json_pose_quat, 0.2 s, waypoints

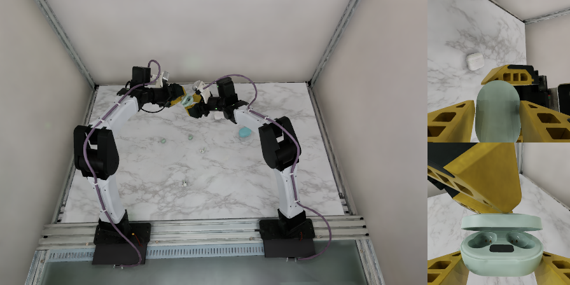R 480 60 167, 27 91 -31, 94 -31 -10, 57. L 494 86 200, 38 -79 -49, -8 -55 83, 39. Camera -147 -17 938, 50 -2 -87, -3 -100 1
{"right": {"position": [0.480, 0.060, 0.167], "rotation": [0.376, -0.674, -0.450, -0.450], "gripper": 0.057}, "left": {"position": [0.494, 0.086, 0.200], "rotation": [0.470, 0.860, 0.056, 0.190], "gripper": 0.039}}

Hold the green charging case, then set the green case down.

{"right": {"position": [0.487, 0.060, 0.177], "rotation": [0.407, -0.619, -0.416, -0.528], "gripper": 0.016}, "left": {"position": [0.505, 0.092, 0.207], "rotation": [0.559, 0.808, 0.091, 0.167], "gripper": 0.034}}
